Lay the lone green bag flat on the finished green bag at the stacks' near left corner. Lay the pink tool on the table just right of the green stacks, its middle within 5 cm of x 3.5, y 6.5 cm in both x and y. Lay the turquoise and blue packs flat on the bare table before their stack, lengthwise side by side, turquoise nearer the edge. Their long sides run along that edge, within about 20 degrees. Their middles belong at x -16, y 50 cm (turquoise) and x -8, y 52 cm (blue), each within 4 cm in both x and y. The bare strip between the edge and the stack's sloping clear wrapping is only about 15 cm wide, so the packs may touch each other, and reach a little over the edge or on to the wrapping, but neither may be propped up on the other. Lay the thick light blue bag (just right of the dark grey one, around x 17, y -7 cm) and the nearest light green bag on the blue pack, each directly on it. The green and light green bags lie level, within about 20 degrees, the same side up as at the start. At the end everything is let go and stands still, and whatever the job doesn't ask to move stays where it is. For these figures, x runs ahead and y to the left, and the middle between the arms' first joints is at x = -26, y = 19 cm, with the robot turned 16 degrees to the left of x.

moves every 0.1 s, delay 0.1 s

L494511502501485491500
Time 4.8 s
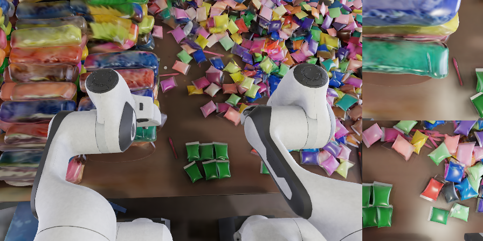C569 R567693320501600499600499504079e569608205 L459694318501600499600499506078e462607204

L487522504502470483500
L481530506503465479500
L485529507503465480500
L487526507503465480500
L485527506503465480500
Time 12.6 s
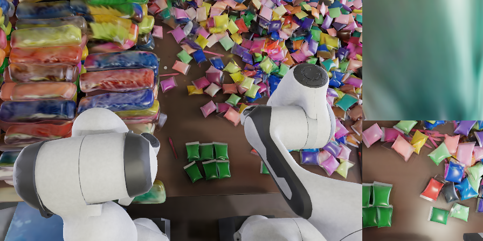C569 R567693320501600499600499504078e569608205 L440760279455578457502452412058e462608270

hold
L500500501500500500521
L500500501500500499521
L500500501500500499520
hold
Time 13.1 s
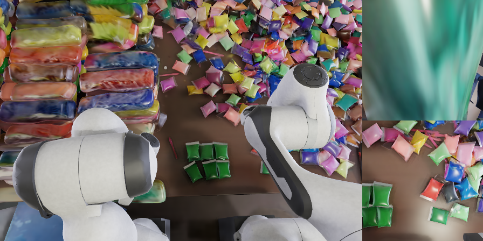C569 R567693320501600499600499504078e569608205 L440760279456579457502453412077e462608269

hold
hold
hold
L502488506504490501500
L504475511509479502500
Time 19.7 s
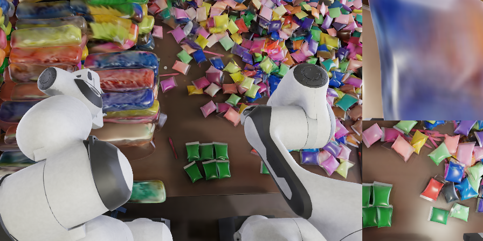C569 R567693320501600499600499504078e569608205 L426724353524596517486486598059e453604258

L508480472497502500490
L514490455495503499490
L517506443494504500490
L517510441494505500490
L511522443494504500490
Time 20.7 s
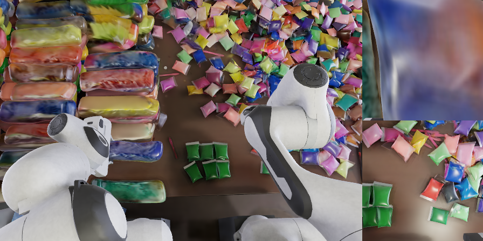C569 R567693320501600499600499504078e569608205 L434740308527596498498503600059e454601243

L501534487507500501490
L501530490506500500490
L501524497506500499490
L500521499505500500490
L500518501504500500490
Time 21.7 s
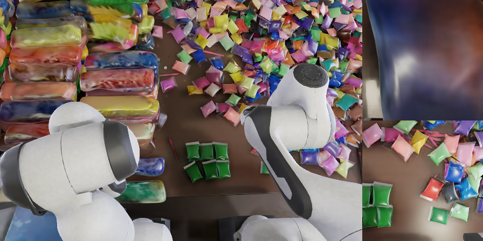C569 R567693320501600499600499504078e569608205 L434762302526596510499490600059e454610273

hold
hold
L501498502500500499514
L500498504500500500512
L500499503500500500511
hold
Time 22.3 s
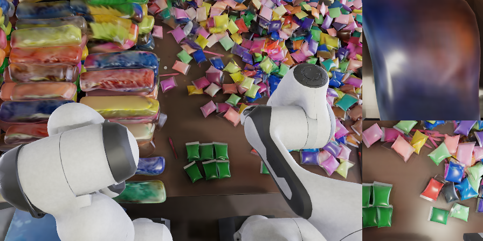C569 R567693320501600499600499504078e569608205 L434762303526596510499490599070e454609272

hold
hold
hold
R504515496498513501500 L500488501497500500500
R509530491496525501500 L500476502495500500500
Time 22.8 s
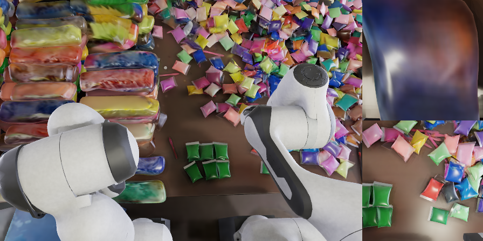C569 R567693319501600499600499500078e569607206 L434761303526596509499491600068e454608270

R512544488494532502496 L498468503494500501500
R511545489494536502500 L497471501493500501500
R512545489494536502494 L494474502491501503500
R512545489494536501500 L493471506490502505500
R511545489494536502493 L489458509487502507500
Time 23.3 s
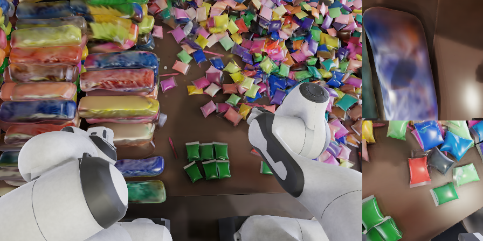C569 R573715313493599489580499440070e565604216 L433747305523597497500503600069e453602250

R511545489494536502493 L485447512483502509500
R512545489494536502500 L484438515491500501500
R513546489494536502505 L488439514500499492500
R512545489494536502500 L488441510506498486500
R512545489494536502500 L487439509505499486500
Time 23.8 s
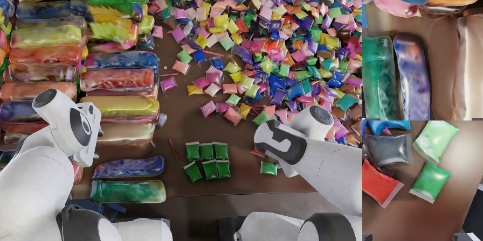C569 R580739306480597486523491403061e568601239 L426719312523596486501515599069e454601231

R510539491495531502500 L481440513505499486500
R509534493496526501500 L473444512505499486500
R504517499499514501500 L463452509506499486500
R500505501 L458456509506499486500
R499497502 L463467509504499489500
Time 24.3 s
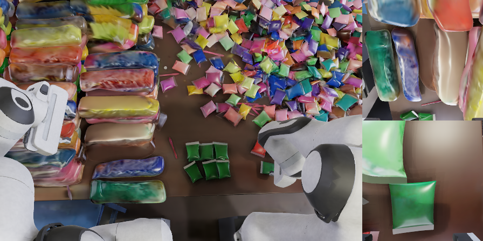C569 R584755302473596490480484403061e574604261 L412689317546589497500503600069e452601226

L471474507503500491500
L488488505502500495500
L496497501
L502502500
hold
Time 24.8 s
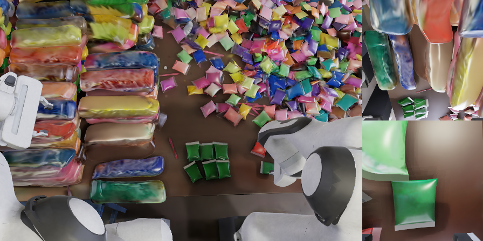C569 R584754302472596490480484403061e574604261 L402680320555584500499500600069e449601234

hold
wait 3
R502509498505500498500
R503517496510500497500
R502522494510500497500
R500519498509500498500
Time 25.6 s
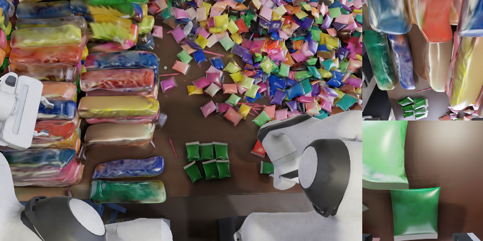C569 R585758300475597498480492402061e574606266 L402680320555583501499499600069e449601234

R499518503506500499500
R496520501
R496514501
R499506502
R500501501
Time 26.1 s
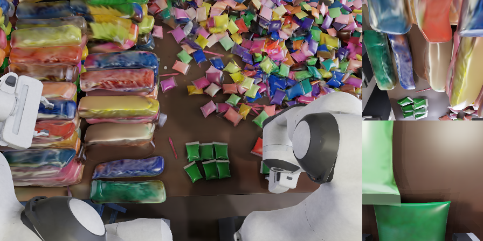C569 R584767300476597503480499402061e576612280 L402680320555583501499499600069e449601234

R500503500
R500503500
R500504500
R500504500
R500504500
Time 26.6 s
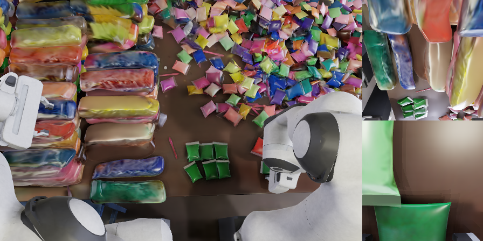C569 R584767300477597504480500402061e576612280 L402680320555583501499499600069e449601234

R500504500
R500504500
R500504500
R500504500
R500504500
R500504500
R500504500
R500504500
R500504500
R500504500
R500504500
R500502500
R500500500
R500501500500500500495
R500501500500500500495
R500501500500500500490
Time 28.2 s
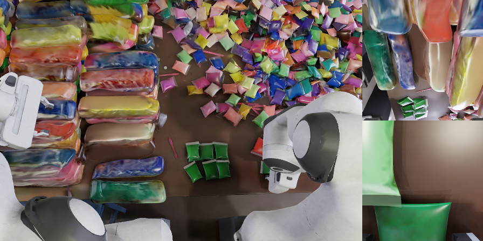C569 R584767300477597504480500402056e576612280 L402680320555583501499499600069e449601234

R500501500500500501490
R500501500500500501495
R499501499500500500490
R500501499500500500495
R500501499500500500495
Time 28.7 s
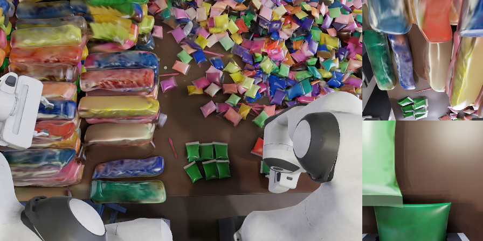C569 R584767301476597505480500402047e577612280 L402680320555583501499499600069e449601234

R499501499500500500495
R499501499500500500505
R499501499
R499501499
hold
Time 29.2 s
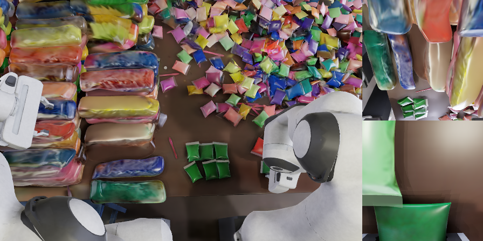C569 R584767301477597505480500402047e576611278 L402680320555583501499499600069e449601234

R498488500
R497475501
R484468507500488500500
R471472510500475500500
R463481512499471500500
R464484513500470500500
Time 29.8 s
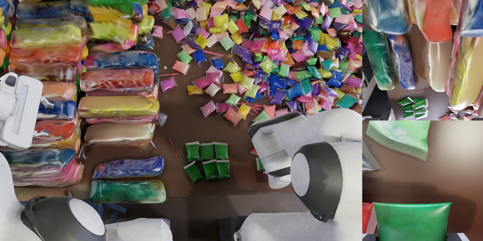C569 R576756304476597498505500400047e570605265 L402680320555583501499499600069e449601234

R465488508500469500500
R465491503499470499500
R465495499500470500500
R465496498500469500500
R464498496500469500500
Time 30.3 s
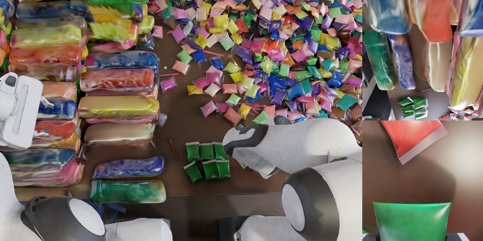C569 R557752306481597485560499420047e565603258 L402680320555583501499499600069e449601234

R465499495500469500500
R464499492500470500500
R463499490500470500500
R461499488501469500500
R460500488501469500500
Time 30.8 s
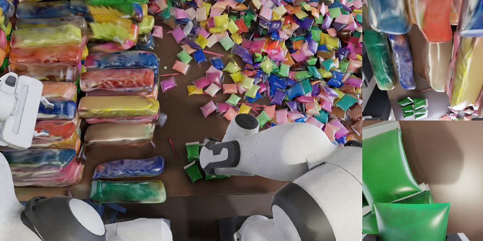C569 R537752301492597476595500468047e559603258 L402680320555583501499499600069e449601234

R462503488500469500500
R464505490500469500500
R466509491500470500500
R467511491500470500500
R474513494501477500500
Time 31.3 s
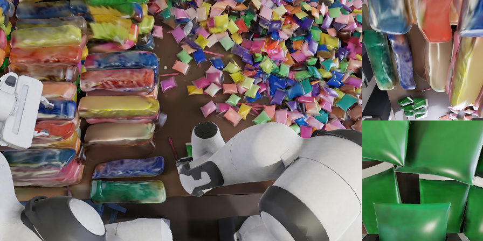C569 R518755294507597476596500527047e553606263 L402680320555583501499499600069e449601234

R482514498501485500500
R494516501501493500500
R497516501
R499508502
R499501501
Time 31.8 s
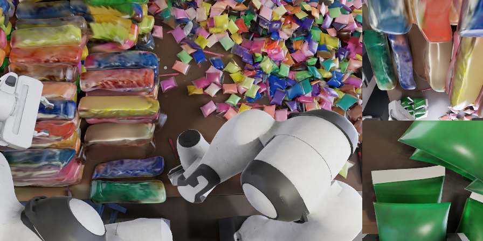C569 R512763293511597478589500545047e549611273 L402680320555583501499499600069e449601234

R499497501
R500498501
R500498501
R500498501
hold
hold
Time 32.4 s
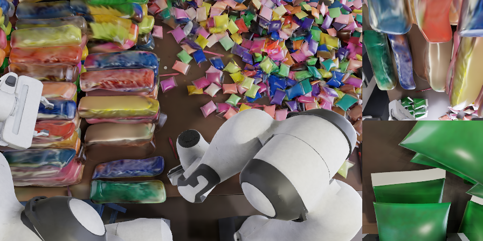C569 R512763293511597478589500545047e548611274 L402680320555583501499499600069e449601234

hold
R500500500500500500515
R500500500500500500515
R500500500500500500512
hold
hold
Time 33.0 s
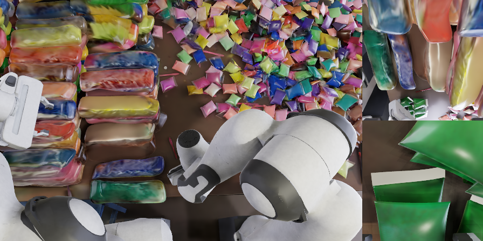C569 R512762293511597478589500545062e549611273 L402680320555583501499499600069e449601234

hold
R497484505503502501493
R493468511506503502493
R479467526509504504487
R467478537510505504494
R457494549510506505483
R457498552510506504500
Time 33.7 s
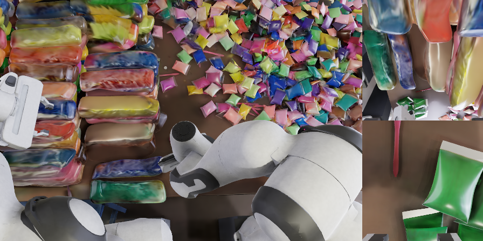C569 R501750306504600492592500538038e550607265 L402680320555583501499499600069e449601234

R470509540506503503489
R483518529
R495515514
R497504506
R499497498
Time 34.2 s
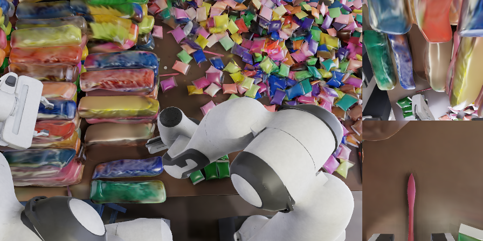C569 R490754322500600499594500535028e545614277 L402680320555583501499499600069e449601234

hold
hold
hold
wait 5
R497511502
R495522504
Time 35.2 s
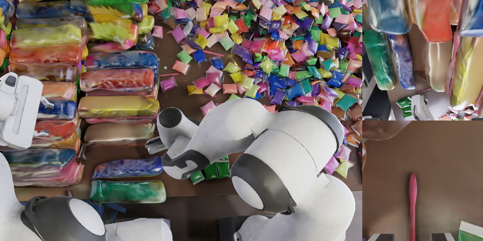C569 R490754321500600499594500535028e545614277 L402680320555583501499499600069e449601234

R495526504
R497521503
R499514502
R499514501
R500510501
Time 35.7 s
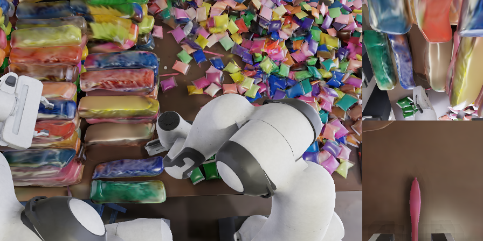C569 R488765322500600499594500535028e540621284 L402680320555583501499499600069e449601234

R500505501
R500501501
R500502500
R500502500
hold
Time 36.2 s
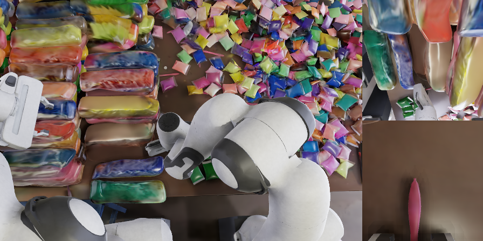C569 R488767323500600499594500535028e538623286 L402680320555583501499499600069e449601234

hold
hold
R500501500501501499472
R500501500501501499472
R500500500500500500488
R500500500500500500493
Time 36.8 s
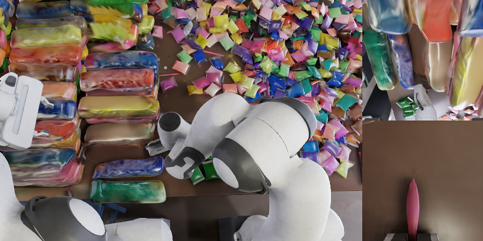C569 R489767323500600499594500535007e539622286 L402680320555583501499499600069e449601234

R500500500500500500493
R501500500500500500493
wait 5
R500483500
R500466500
R510455496500502499493
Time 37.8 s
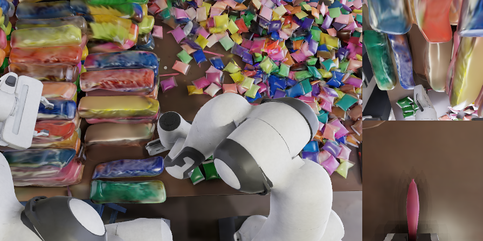C569 R488763323499600499594501535007e540620284 L402680320555583501499499600069e449601234

R520458493499504499493
R545479486496508499493
R563493483494511499493
R573501481493511499493
R570498482494511499493
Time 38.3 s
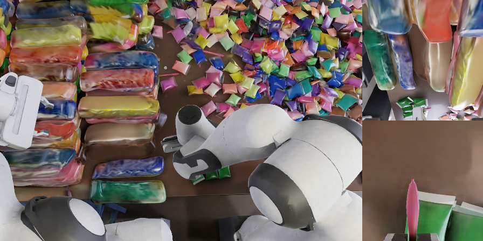C569 R509751318502600493598500521007e553608269 L402680320555583501499499600069e449601234

R569497482494511499493
R569499481494511499493
R568507482497509500493
R565512484500506500493
R557521485503503500493
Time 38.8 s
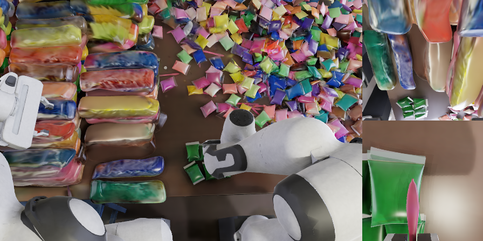C569 R546752308501599484600500502007e562604261 L402680320555583501499499600069e449601234

R550525487504500499493
R532524493504499500493
R519519497
R507515500
R505515500
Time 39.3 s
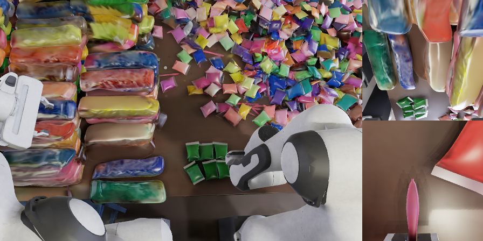C569 R565763303500599489600500501007e569608273 L402680320555583501499499600069e449601234

R503509501
R501503501
R500498501
hold
hold
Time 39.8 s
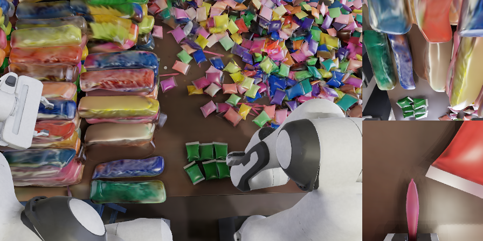C569 R566766303500599489600500501007e568611278 L402680320555583501499499600069e449601234

R500500500500500500519
R500500500500500500519
R500500500500501500517
hold
hold
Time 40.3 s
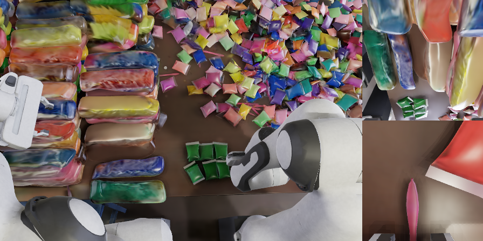C569 R566766303500599489600500500026e568610277 L402680320555583501499499600069e449601234

hold
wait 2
R503485502497502500509
R506471504495505500509
R533469504492509501521
R553481499490510502515
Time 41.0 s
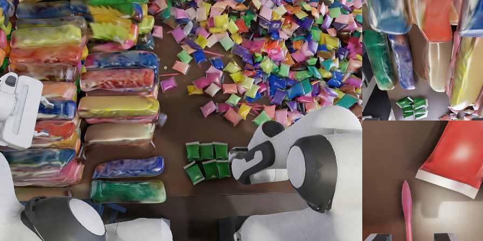C569 R569758304500599485600499495035e571606269 L402680320555583501499499600069e449601234

R568494497489511503523
R571494499489510502514
R555495498491508501517
R542496499493506501508
R517499500497502500507
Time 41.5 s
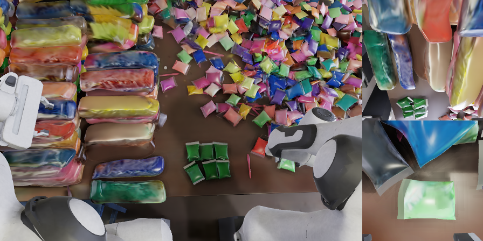C569 R601753302492595468597500476065e579605263 L402680320555583501499499600069e449601234

R505500501
R498502501
R498501500
hold
hold
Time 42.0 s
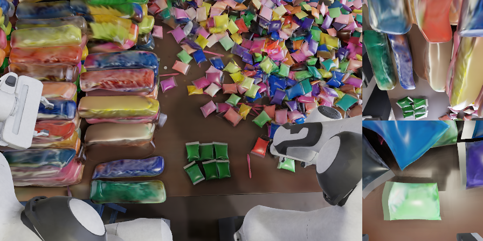C569 R603753302492594467597500475067e581606264 L402680320555583501499499600069e449601234

R499512501508500498500
R499522501517501496500
R498527496515501497500
R499523495509500498500
R502518502504500499500
R501517499
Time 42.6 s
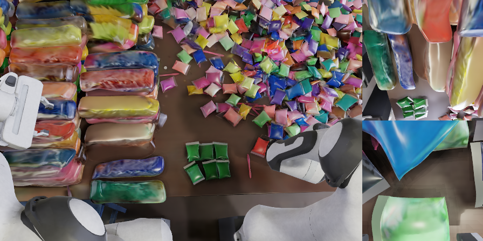C569 R603763302496599486597500474067e585609271 L402680320555583501499499600069e449601234

R500511498
R501505501
hold
hold
hold
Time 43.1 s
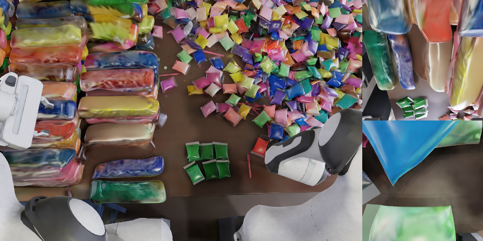C569 R603767302496599486597500474067e587612276 L402680320555583501499499600069e449601234

hold
R501500500500500500494
R500500500500500500494
R500500500500500500489
R500500500500500500489
R500500500500500500489
R500500500500500500489
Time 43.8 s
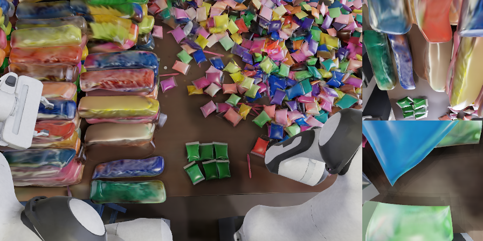C569 R603767302496599486597500474052e587612276 L402680320555583501499499600069e449601234

R500500500500500500494
R500500500500500500494
R500500500500500500494
R500500500500500500504
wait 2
R501489498
R502477496
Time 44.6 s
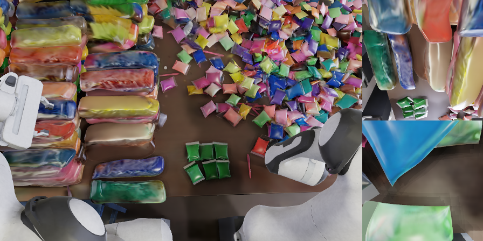C569 R603766302496599486597500474052e586611275 L402680320555583501499499600069e449601234

R483469500499498500500
R463472505498497500500
R440478512497497500500
R434479514497497500500
R431481510498496501500
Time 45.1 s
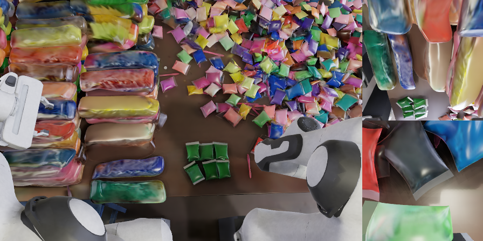C569 R586754305498599483598499479052e575604261 L402680320555583501499499600069e449601234

R429484505498496501500
R430491496500497501500
R429494491502497500500
R430498485503496500500
R430499484503496500500
